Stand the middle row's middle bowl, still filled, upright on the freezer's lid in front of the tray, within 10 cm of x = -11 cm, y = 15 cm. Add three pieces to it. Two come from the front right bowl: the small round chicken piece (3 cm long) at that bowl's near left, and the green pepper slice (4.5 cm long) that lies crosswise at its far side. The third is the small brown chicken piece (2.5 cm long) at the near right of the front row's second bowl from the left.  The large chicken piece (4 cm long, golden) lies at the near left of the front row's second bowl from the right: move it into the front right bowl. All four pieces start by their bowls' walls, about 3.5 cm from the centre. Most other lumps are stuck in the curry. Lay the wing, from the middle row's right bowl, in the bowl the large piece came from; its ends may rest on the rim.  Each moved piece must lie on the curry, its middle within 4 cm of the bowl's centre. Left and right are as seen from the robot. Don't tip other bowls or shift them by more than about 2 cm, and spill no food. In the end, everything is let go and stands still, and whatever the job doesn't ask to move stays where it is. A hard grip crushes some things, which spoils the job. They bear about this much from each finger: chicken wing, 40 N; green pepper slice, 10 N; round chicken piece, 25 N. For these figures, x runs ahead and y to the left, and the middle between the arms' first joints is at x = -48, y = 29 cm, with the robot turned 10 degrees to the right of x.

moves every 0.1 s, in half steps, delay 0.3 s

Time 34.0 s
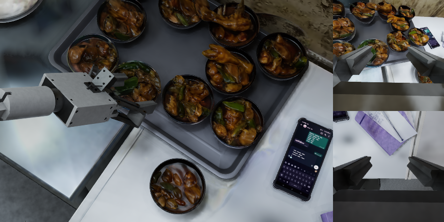C570 R588720241501600503583501445076e594686188 L489733344559573535566481427072e378672360

L499508503
L499506503
L499506503
L499506503
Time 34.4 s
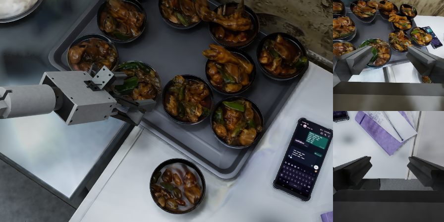C570 R588720241501600503583501445076e594686188 L489735345559573535566482427072e376673360

L499506503
L499504503
L499504503
L499504503e492512496
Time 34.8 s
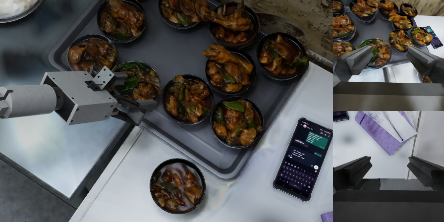C570 R588720241501600503583501445076e594686188 L489735345559573535566481427072e376674359

L499504503e491512494
L498506501
L500504500
L501504502
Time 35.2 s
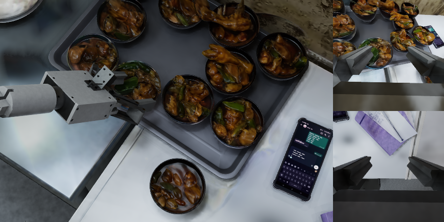C570 R588720241501600503583501445076e594686188 L488737346559573535566482427072e375675359

L499504503
L499504503
L499504503
hold
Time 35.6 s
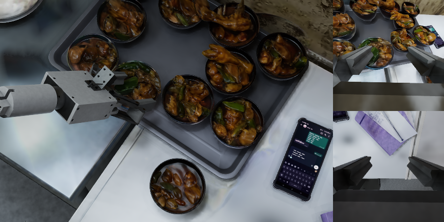C570 R588720241501600503583501445076e594686188 L488737346559573535566482427072e375676359

hold
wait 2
L502504499500500500460
L502506499500500500460
L501506497500500500469
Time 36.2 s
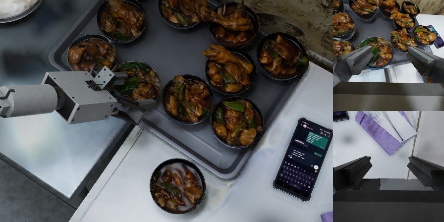C570 R588720241501600503583501445076e594686188 L489738346559573535566481427072e374676359

L501506497500500500489
L502506499
L502504499
hold
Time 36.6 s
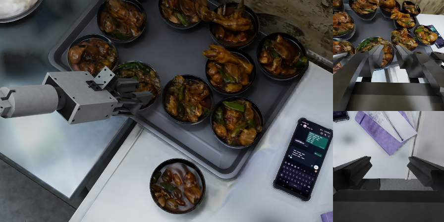C570 R588720241501600503583501445076e594686188 L489739347559573535566482427029e374676358

L500504500
L500506500
L500504500
L500504500
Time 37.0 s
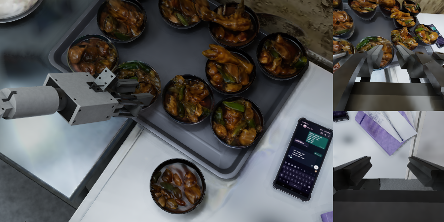C570 R588720241501600503583501445076e594686188 L489740347559573535566482427030e374677358

L500504500
L500504500
L500504500e494510494
L500504500e494510494
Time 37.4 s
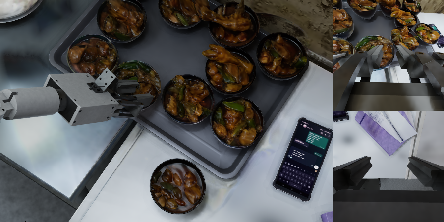C570 R588720241501600503583501445076e594686188 L489741347559573535566482427030e374677358

hold
hold
hold
hold
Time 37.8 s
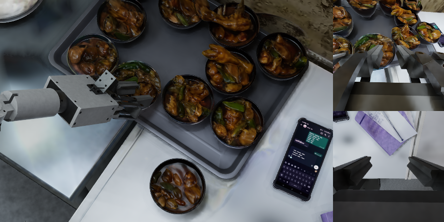C570 R588720241501600503583501445076e594686188 L489742346559573535566482427030e374679357

L502502499
L500504500
hold
L501502502
L499502503
L498502504
hold
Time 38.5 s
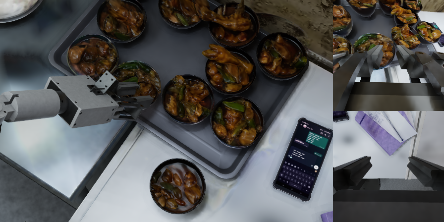C570 R588720241501600503583501445076e594686188 L489742346559573535566482427030e373679357

L502502499
L502502499
L501504497
L502504496
L502504499
L500504500
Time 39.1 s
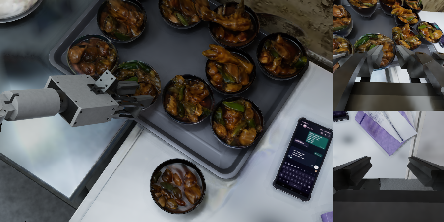C570 R588720241501600503583501445076e594686188 L489743347559573535566482427030e373679357

L500504500
L502506499
L501506497
hold
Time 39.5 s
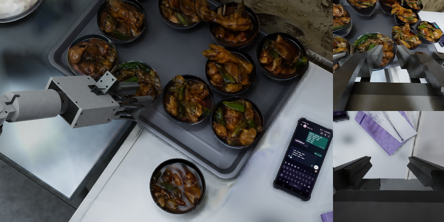C570 R588720241501600503583501445076e594686188 L489743347559573535566482427030e373679356

L500504500
L500506500
L500504500
L502504499
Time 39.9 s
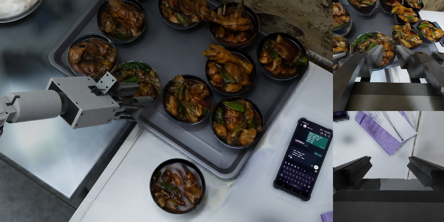C570 R588720241501600503583501445076e594686188 L489744347559573535566482427030e373680356

L500506500
L500504500
L500504500
L502506499
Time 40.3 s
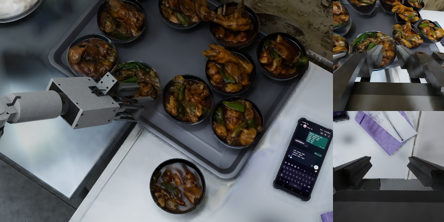C570 R588720241501600503583501445076e594686188 L489745347559573535566482427030e373680356

L502504499
L500504500
L499506498
L499504498
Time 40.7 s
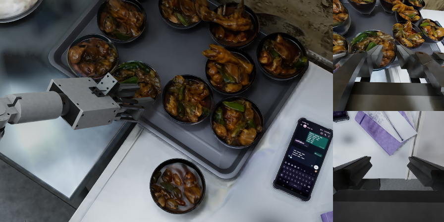C570 R588720241501600503583501445076e594686188 L489746347559573535566482427030e373680356

L502504499
L502506499
L500504500
L500504500
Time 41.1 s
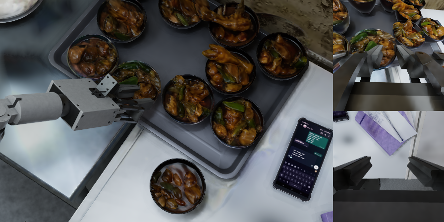C570 R588720241501600503583501445076e594686188 L489746347559573535566482427030e373681356

L500506500
L500500500
L500500500
hold
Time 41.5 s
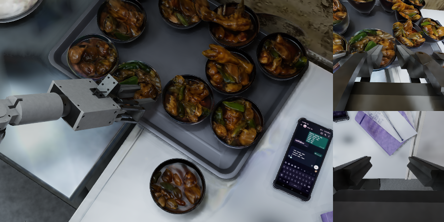C570 R588720241501600503583501445076e594686188 L490747347560572535565482427031e373681356

hold
L502498499500500500490
L504496502500500500490
L504498499500500500492
L503500498
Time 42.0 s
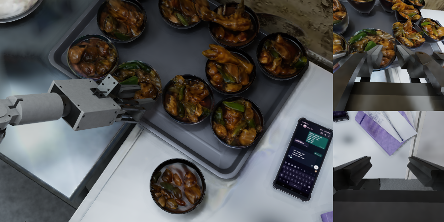C570 R588720241501600503583501445076e594686188 L490747347560572535565481427029e373681355

hold
hold
hold
hold
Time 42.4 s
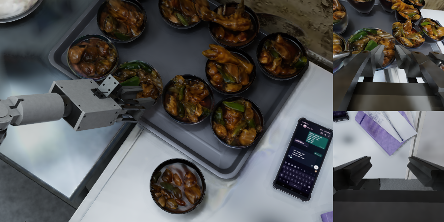C570 R588720241501600503583501445076e594686188 L490747346560572535566481427024e373681356

L498492501
L498482504
L498482504
L501484502
L501484502
L500484500
L500492500
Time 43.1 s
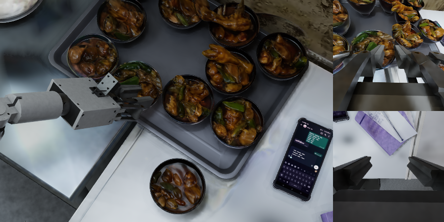C570 R588720241501600503583501445076e594686188 L489744346559573535566482427024e373680356

hold
hold
hold
L500482500
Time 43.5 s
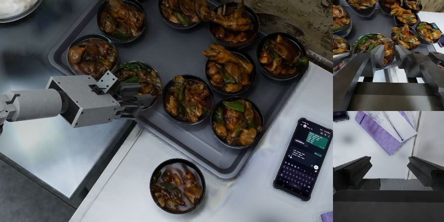C570 R588720241501600503583501445076e594686188 L489742346559573535565482427024e374678357

L500462500
L508458476
L516458451
L513476455
L508494468
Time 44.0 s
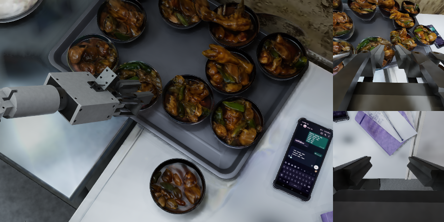C570 R588720241501600503583501445076e594686188 L489736346559573536566483427024e376677357

L507500471
L508500473e513518479
L508500473e510518479
L507502471
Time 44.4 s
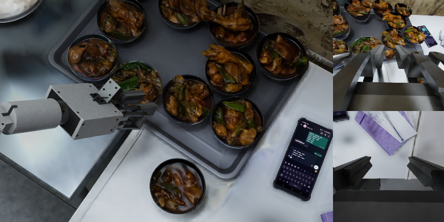C570 R588720241501600503583501445076e594686188 L492733336559573534565482427024e382678354

L507500474
L507500474
L508500473
L508500473
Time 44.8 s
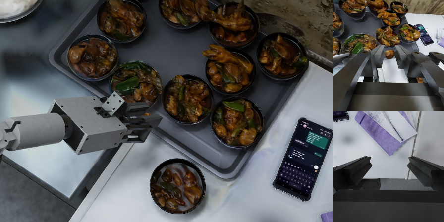C570 R588720241501600503583501445076e594686188 L494732331559573535565482427024e386680350

L507500471
L506500472
L508498473e510514479
L508500473e509514477
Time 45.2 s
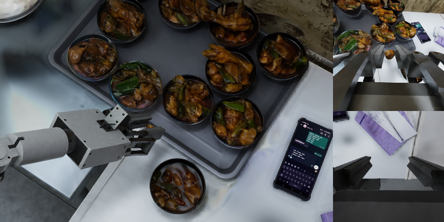C570 R588720241501600503583501445076e594686188 L495733325559573534565482427024e390681346

L505502475
L506500477
L508498476
L507498474
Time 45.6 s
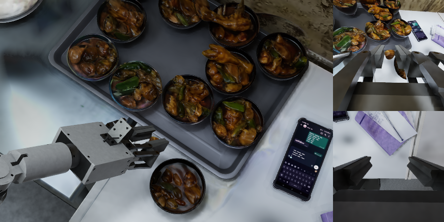C570 R588720241501600503583501445076e594686188 L497732320559573535565482426024e393683341

L506500472
L507500471
L508500473
L507500474
